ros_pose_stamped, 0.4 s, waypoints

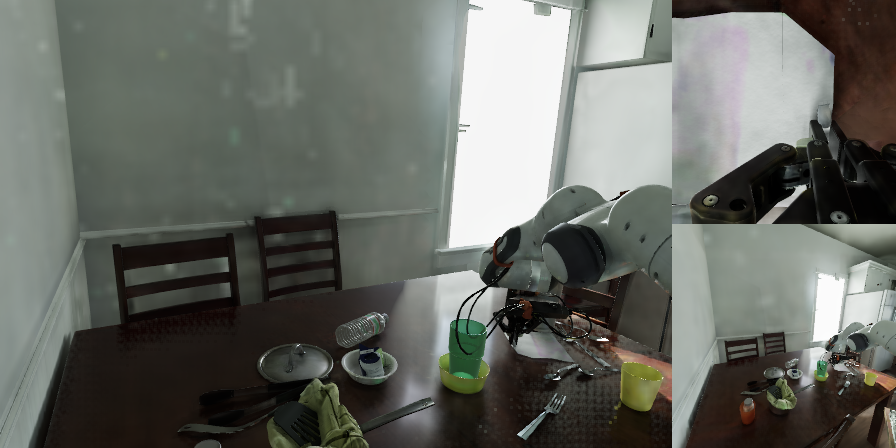R 657 462 16, 16 9 -98, -53 85 -1, 9. Camera -558 170 592, 77 60 -22, 62 -78 3
pose: {position: {x: 0.6573, y: 0.4623, z: 0.0165}, orientation: {x: -0.277, y: 0.957, z: 0.020, w: 0.090}}
gripper: {position: 0.0087}

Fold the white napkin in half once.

pose: {position: {x: 0.6590, y: 0.4632, z: 0.0110}, orientation: {x: -0.276, y: 0.957, z: 0.023, w: 0.082}}
gripper: {position: 0.0000}
